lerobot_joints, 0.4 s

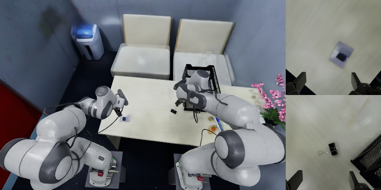R joints 20 -19 -17 -153 4 136 -40, 403 -249 188, 3 14 -99, 65 -76 -9, 88. L joints -20 -31 9 -171 5 151 42, 345 220 160, 17 -9 -98, -85 -52 -10, 88. Camera -145 -3 1163, 53 4 -85, 4 -100 -2
{"right_j1.pos": 20.3, "right_j2.pos": -19.3, "right_j3.pos": -16.8, "right_j4.pos": -152.8, "right_j5.pos": 4.3, "right_j6.pos": 136.0, "right_j7.pos": -40.0, "right_grip.pos": 100, "left_j1.pos": -19.7, "left_j2.pos": -30.7, "left_j3.pos": 8.9, "left_j4.pos": -170.7, "left_j5.pos": 5.1, "left_j6.pos": 150.9, "left_j7.pos": 41.7, "left_grip.pos": 100}

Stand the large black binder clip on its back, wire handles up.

{"right_j1.pos": 23.7, "right_j2.pos": -9.3, "right_j3.pos": -18.4, "right_j4.pos": -147.9, "right_j5.pos": 8.6, "right_j6.pos": 136.0, "right_j7.pos": -48.8, "right_grip.pos": 100, "left_j1.pos": -24.8, "left_j2.pos": -19.3, "left_j3.pos": 10.1, "left_j4.pos": -168.1, "left_j5.pos": 4.9, "left_j6.pos": 156.1, "left_j7.pos": 48.8, "left_grip.pos": 100}
